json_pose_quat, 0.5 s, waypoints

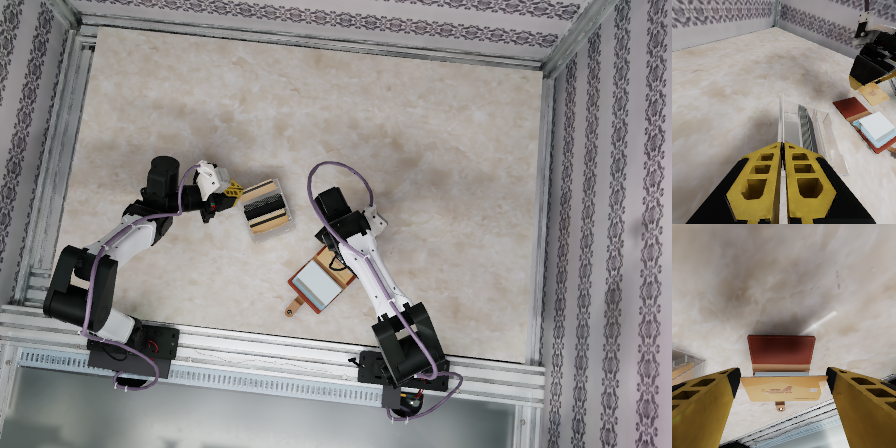R 241 -151 73, -3 -1 -100, -60 -80 2, 84. L 347 105 86, 33 -83 -45, -86 -46 20, 1. Camera 55 -150 1451, 18 2 -98, 11 -99 0
{"right": {"position": [0.241, -0.151, 0.073], "rotation": [0.008, 0.949, -0.314, -0.011], "gripper": 0.084}, "left": {"position": [0.347, 0.105, 0.086], "rotation": [0.340, 0.757, -0.393, 0.396], "gripper": 0.001}}

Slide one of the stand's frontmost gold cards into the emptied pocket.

{"right": {"gripper": 0.080}, "left": {"gripper": 0.018}}
